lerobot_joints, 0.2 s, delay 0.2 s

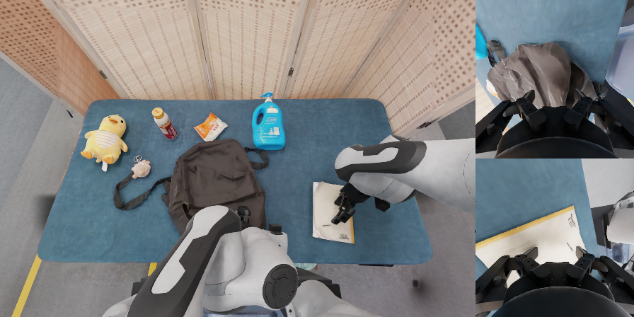R joints -12 13 -10 -149 8 133 45, 285 -360 29, -42 24 -88, -76 43 48, 85. L joints 4 -19 -67 -166 19 156 -33, 231 -6 95, 35 22 -91, -94 6 -35, 85. Camera 177 -13 767, 40 1 -92, 1 -100 -1
{"right_j1.pos": -12.0, "right_j2.pos": 13.1, "right_j3.pos": -10.3, "right_j4.pos": -148.7, "right_j5.pos": 7.6, "right_j6.pos": 132.8, "right_j7.pos": 45.3, "right_grip.pos": 100, "left_j1.pos": 3.9, "left_j2.pos": -18.5, "left_j3.pos": -67.1, "left_j4.pos": -165.8, "left_j5.pos": 18.9, "left_j6.pos": 155.6, "left_j7.pos": -33.1, "left_grip.pos": 100}

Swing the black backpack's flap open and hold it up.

{"right_j1.pos": -18.1, "right_j2.pos": 13.2, "right_j3.pos": -16.2, "right_j4.pos": -151.5, "right_j5.pos": 7.6, "right_j6.pos": 135.8, "right_j7.pos": 41.6, "right_grip.pos": 100, "left_j1.pos": 20.3, "left_j2.pos": -14.5, "left_j3.pos": -79.8, "left_j4.pos": -163.5, "left_j5.pos": 27.4, "left_j6.pos": 157.6, "left_j7.pos": -38.9, "left_grip.pos": 100}
